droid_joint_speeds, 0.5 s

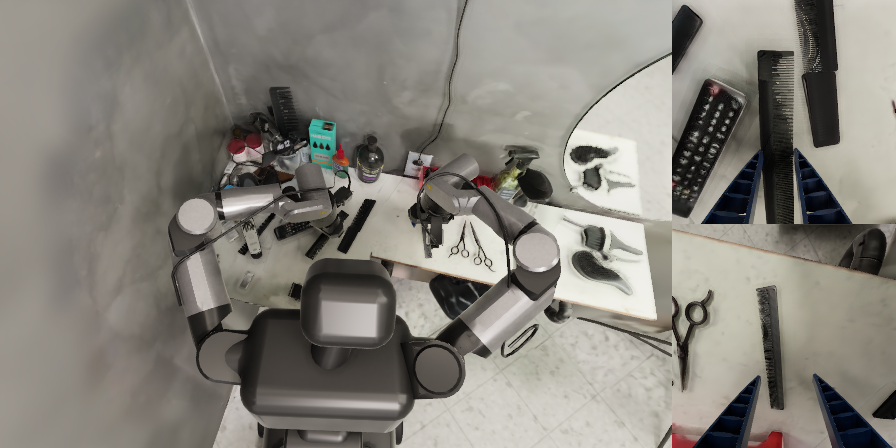R joints 69 -144 -80 -93 71 -76 -53, 429 -258 61, 6 0 -100, -3 100 0, 51. L joints -107 48 -81 -97 -80 -75 -130, 391 32 50, 14 -9 -99, -55 -84 0, 29. Camera -104 -21 1075, 46 2 -89, 5 -100 0

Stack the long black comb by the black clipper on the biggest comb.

[-0.10, 0.03, 0.17, 0.00, -0.06, 0.07, -0.12, 0.48, -0.07, -0.78, -0.05, 1.13, 0.03, -0.05, 0.09, 1.00]
